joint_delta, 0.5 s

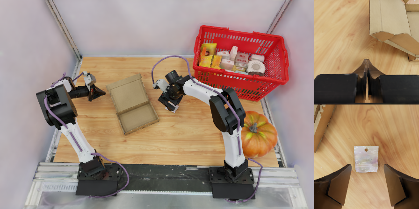R joints 35 122 90 -38 -10 -25, 367 -39 38, 19 33 -93, 88 -48 1, 69. L joints 26 120 79 -46 70 85, 410 341 79, 43 -84 -34, -89 -46 2, 0. Camera -164 17 952, 50 3 -87, 3 -100 -2

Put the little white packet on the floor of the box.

R500517475535499499495 L500500500500499499500
